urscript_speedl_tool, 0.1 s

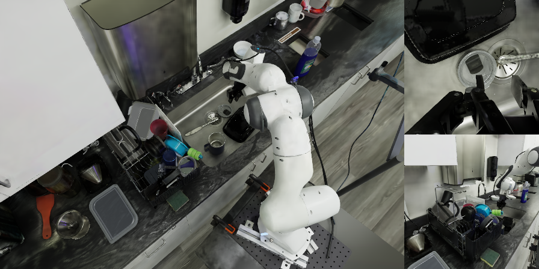R 164 1245 847, -23 96 -14, -84 -27 -47, 35. Camera 1251, 0 89 45, 100 1 0

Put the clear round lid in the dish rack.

speedl(in_tool([-0.029, -0.060, 0.106, -0.11, -0.07, 0.05]), a=5)
rq_move(149)
